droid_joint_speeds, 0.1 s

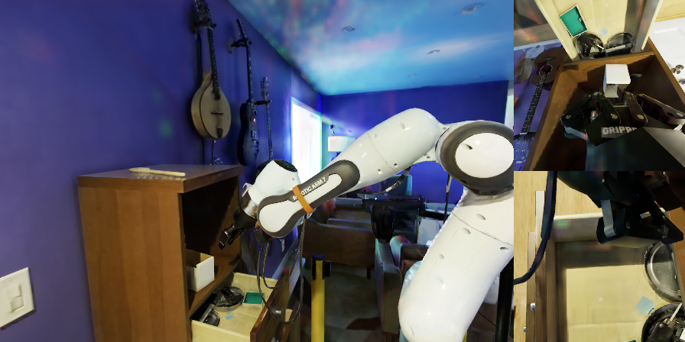R joints -11 -24 4 -148 3 165 -1, 549 -68 367, 64 -8 -76, 12 99 0, 36. Camera 119 612 699, 41 -90 -12, -91 -41 -3

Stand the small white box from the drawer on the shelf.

[0.03, 0.00, -0.04, 0.00, -0.03, 0.00, 0.02, 0.58]
